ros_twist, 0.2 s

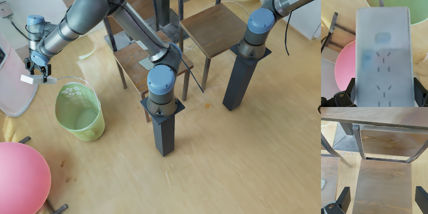R 370 -352 566, 45 1 -89, 3 -100 0, 88. L 489 741 190, -29 45 -85, -84 -55 0, 75. Camera -583 668 1289, 44 -27 -86, -57 -82 -4

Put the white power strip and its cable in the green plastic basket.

right_twist: {linear: {x: 0.000, y: 0.000, z: 0.000}, angular: {x: 0.00, y: 0.00, z: 0.00}}
right_gripper: {position: 0.088}
left_twist: {linear: {x: -0.021, y: -0.011, z: -0.058}, angular: {x: -0.06, y: -0.16, z: 0.35}}
left_gripper: {position: 0.034}
